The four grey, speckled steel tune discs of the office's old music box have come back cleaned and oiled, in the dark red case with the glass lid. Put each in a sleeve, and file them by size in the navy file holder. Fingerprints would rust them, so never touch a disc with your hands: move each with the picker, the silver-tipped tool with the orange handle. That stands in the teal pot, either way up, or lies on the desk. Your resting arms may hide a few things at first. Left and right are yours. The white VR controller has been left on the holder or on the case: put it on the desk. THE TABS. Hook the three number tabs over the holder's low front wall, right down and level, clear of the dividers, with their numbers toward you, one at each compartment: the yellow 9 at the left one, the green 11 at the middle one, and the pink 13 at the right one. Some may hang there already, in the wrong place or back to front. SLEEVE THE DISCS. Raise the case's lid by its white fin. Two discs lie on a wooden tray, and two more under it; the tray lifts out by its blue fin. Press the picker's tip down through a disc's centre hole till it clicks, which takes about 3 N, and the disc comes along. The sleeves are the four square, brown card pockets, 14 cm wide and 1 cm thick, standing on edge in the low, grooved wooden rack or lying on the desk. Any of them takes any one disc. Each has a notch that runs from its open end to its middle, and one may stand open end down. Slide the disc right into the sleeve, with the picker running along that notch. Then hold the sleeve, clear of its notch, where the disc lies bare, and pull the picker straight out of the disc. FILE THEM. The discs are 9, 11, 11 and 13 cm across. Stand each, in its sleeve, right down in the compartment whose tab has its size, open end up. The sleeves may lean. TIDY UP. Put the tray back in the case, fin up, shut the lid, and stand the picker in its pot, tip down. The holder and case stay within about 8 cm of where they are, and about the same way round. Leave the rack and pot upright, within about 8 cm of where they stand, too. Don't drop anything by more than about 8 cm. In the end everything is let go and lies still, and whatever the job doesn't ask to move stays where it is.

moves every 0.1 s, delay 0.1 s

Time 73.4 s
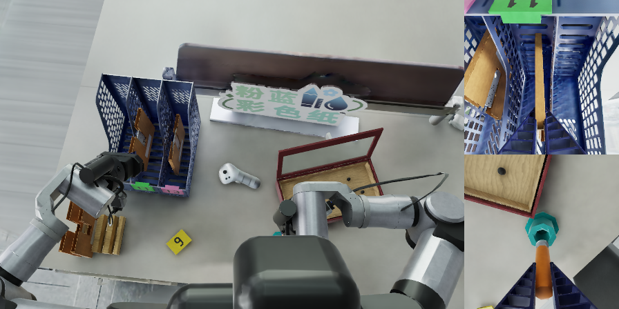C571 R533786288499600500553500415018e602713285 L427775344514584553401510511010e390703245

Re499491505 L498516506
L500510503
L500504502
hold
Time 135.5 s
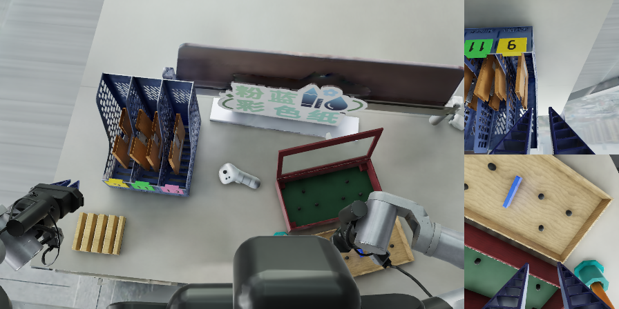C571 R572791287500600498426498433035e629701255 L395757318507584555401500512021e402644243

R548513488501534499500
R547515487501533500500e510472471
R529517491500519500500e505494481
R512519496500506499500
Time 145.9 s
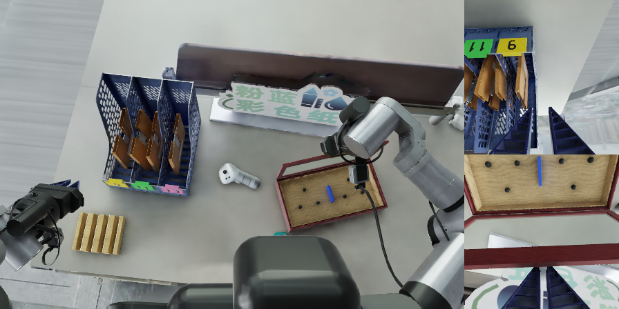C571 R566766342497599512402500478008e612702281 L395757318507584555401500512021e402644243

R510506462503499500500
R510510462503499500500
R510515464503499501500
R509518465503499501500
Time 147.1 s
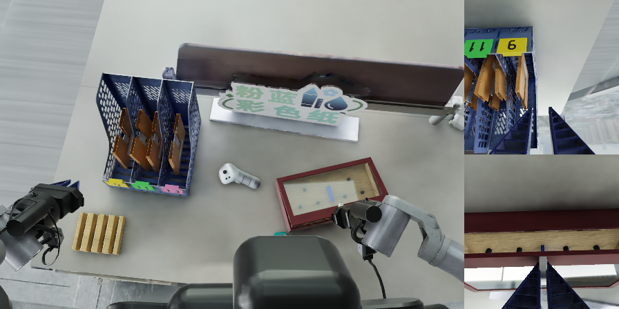C571 R574792307494597524403500477008e630707246 L395757318507584555401500512021e402644243

R501517496501500500500e496519486
R501512497e496518487
R500505499
hold
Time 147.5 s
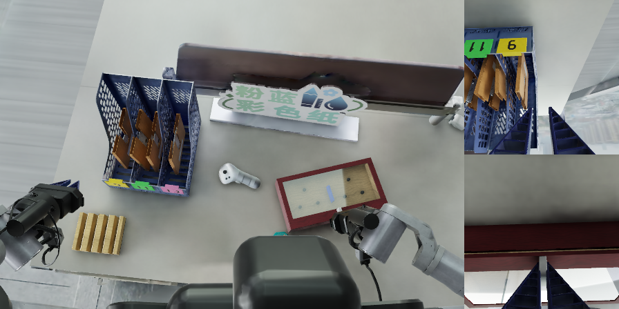C571 R575798306494597525403500477008e628713242 L395757318507584555401500512021e402644243

hold
hold
R500500500500500500522
R500500500500500500522
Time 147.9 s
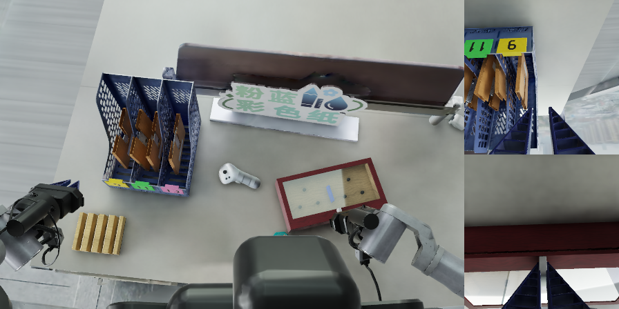C571 R574798306494597525403500477012e628714242 L395757318507584555401500512021e402644243

R500499500500500500513
hold
hold
hold
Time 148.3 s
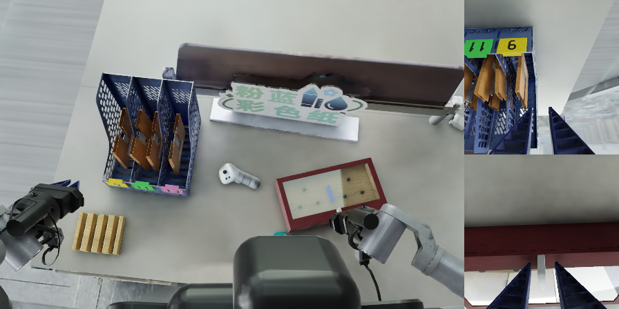C571 R574798305494597525403500477029e629713242 L395757318507584555401500512021e402644243

hold
R501491501
R501482500
R507469504
R513462506e510474496
R532464513e512462489
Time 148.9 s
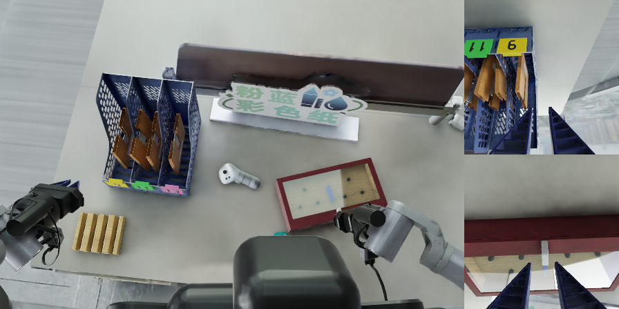C571 R576789306494597524403499477029e631706242 L395757318507584555401500512021e402644243

R547470516
R546478516
R534485512
R517493505
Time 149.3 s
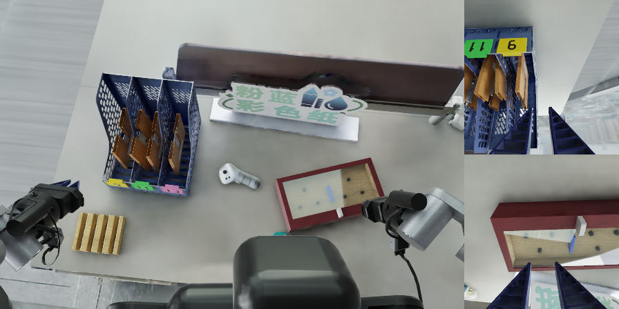C571 R591778310493597525403499477029e635689238 L395757318507584555401500512021e402644243

R508498503
Re500505498
Re500505498
hold
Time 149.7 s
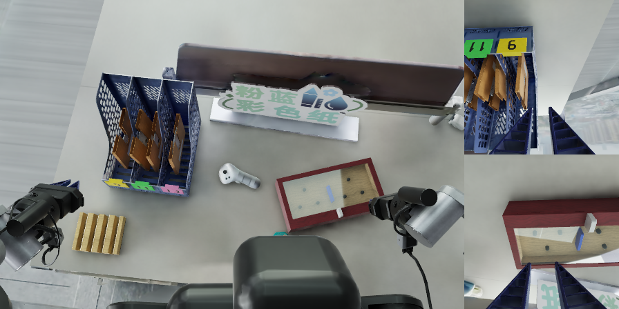C571 R594777311494597525403500477029e635686238 L395757318507584555401500512021e402644243

hold
hold
hold
hold
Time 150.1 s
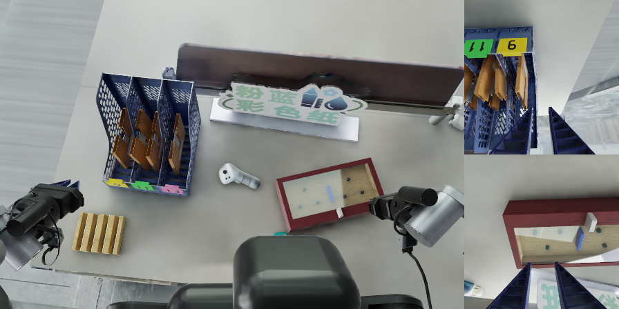C571 R594777311494597525403500477029e635686238 L395757318507584555401500512021e402644243

hold
hold
hold
hold
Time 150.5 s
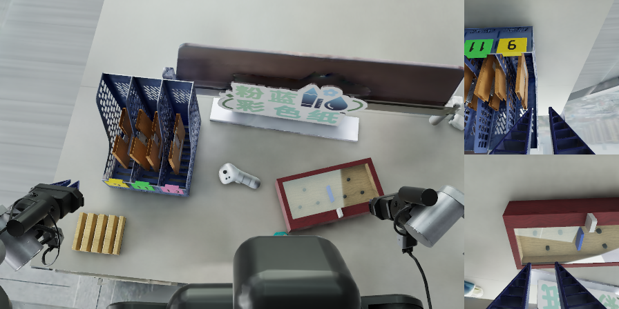C571 R595777311494597525403500477029e635687238 L395757318507584555401500512021e402644243

hold
hold
hold
hold
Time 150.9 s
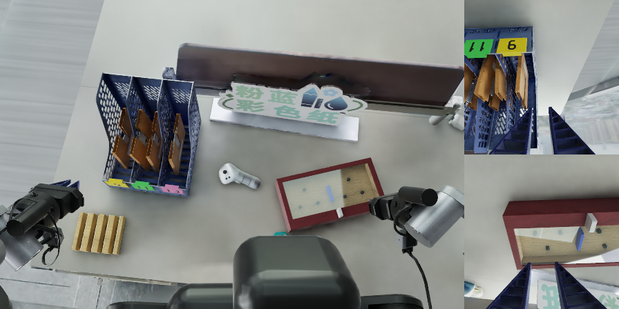C571 R595777311494597525403500477029e635687238 L395757318507584555401500512021e402644243

done
